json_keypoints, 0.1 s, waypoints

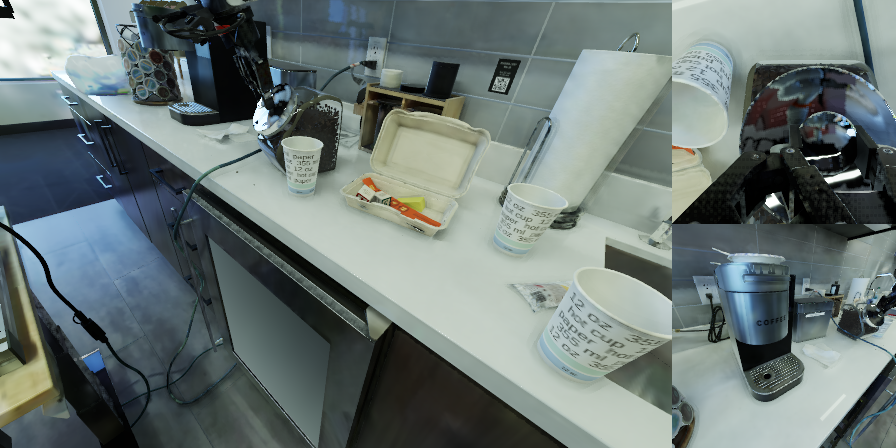R 592 -128 172, 34 -8 -94, 23 97 0, 41. Camera 206 -686 302, 64 53 -56, 68 -73 9
{"arm": {"points": [550.5, -118.3, 284.0, 584.3, -158.0, 171.6, 598.7, -98.3, 171.6]}}

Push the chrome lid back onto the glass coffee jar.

{"arm": {"points": [564.3, -121.8, 270.1, 604.9, -142.6, 158.6, 609.9, -121.4, 158.6]}}
